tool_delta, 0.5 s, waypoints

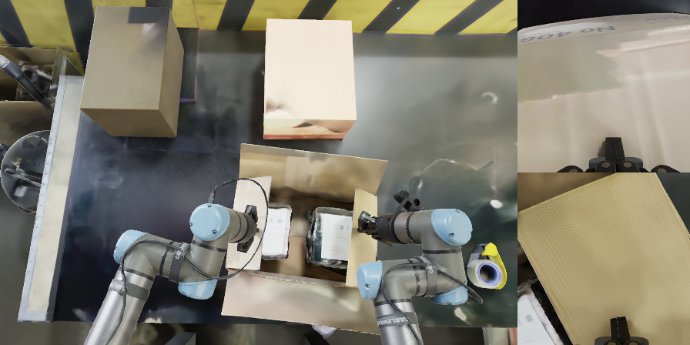R 301 1003 92, -33 94 8, 77 32 -55, 0. L -3 1002 89, 30 95 4, 20 -11 97, 0. Camera 1253, 1 97 25, 100 -1 0

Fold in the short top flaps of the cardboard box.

R493493571496500505500 L486495572500507469499
